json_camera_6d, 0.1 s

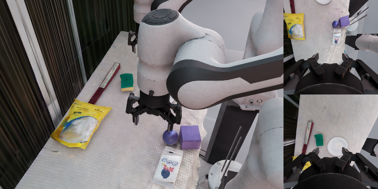R 15 -192 1139, 1 70 72, 100 -2 0, 85. L 31 85 721, -2 71 70, 97 19 -17, 85. Camera 883, 0 -70 -71
{"right": {"position": [0.015, -0.192, 1.139], "rotation": [-0.010, -0.716, 0.698, 1.000, -0.016, -0.002], "gripper": 0.085}, "left": {"position": [0.031, 0.085, 0.721], "rotation": [0.257, -0.675, 0.692, 0.966, 0.191, -0.172], "gripper": 0.085}}

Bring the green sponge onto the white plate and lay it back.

{"right": {"position": [-0.010, -0.172, 1.158], "rotation": [-0.060, -0.710, 0.702, 0.998, -0.051, 0.034], "gripper": 0.085}, "left": {"position": [0.031, 0.085, 0.721], "rotation": [0.257, -0.675, 0.692, 0.966, 0.191, -0.172], "gripper": 0.085}}
